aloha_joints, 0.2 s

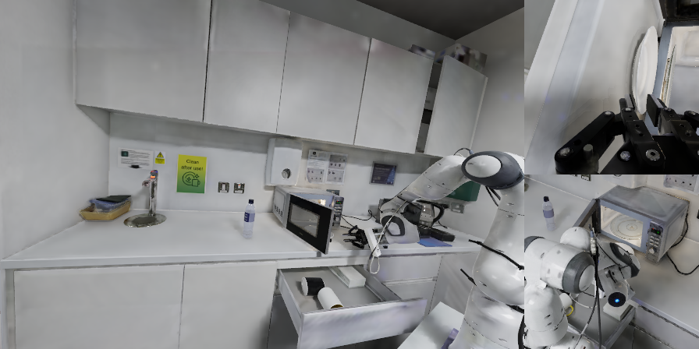R joints -1 -4 -10 -151 136 143 -65, 535 -46 46, 86 25 -45, 43 12 89, 23. Camera -20 915 469, 86 -51 -10, -50 -86 11
[-0.016, -0.064, -0.183, -2.640, 2.371, 2.499, -1.142, 0.26]

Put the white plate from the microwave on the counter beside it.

[-0.005, 0.015, -0.169, -2.579, 2.414, 2.483, -1.162, 0.26]
